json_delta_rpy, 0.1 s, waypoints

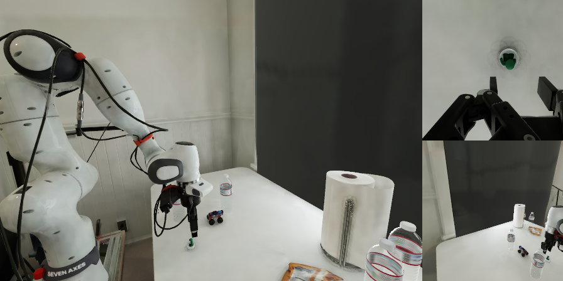R 365 11 71, 1 -2 -100, 19 98 -2, 53. Camera 228 -561 533, 37 91 -19, 92 -38 -5

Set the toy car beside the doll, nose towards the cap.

{"arm": {"position": {"x": 14.3, "y": 20.8, "z": 18.1}, "rotation": {"roll": 0.7, "pitch": 0.7, "yaw": 0.7}}}
